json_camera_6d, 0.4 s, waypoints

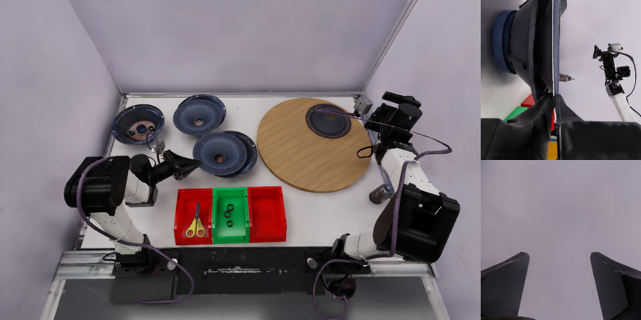R 518 -166 779, 37 -66 66, 12 -67 -73, 70. L -156 8 861, 77 -46 44, 11 -58 -81, 2. Camera 856, 0 -51 -86
{"right": {"position": [0.518, -0.166, 0.779], "rotation": [-0.921, -0.351, 0.167, 0.122, -0.669, -0.733], "gripper": 0.070}, "left": {"position": [-0.156, 0.008, 0.861], "rotation": [-0.628, -0.669, 0.398, 0.107, -0.581, -0.807], "gripper": 0.002}}

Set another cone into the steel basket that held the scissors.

{"right": {"position": [0.518, -0.166, 0.779], "rotation": [-0.921, -0.351, 0.167, 0.122, -0.669, -0.733], "gripper": 0.070}, "left": {"position": [-0.154, 0.021, 0.860], "rotation": [-0.607, -0.683, 0.406, 0.110, -0.578, -0.809], "gripper": 0.000}}
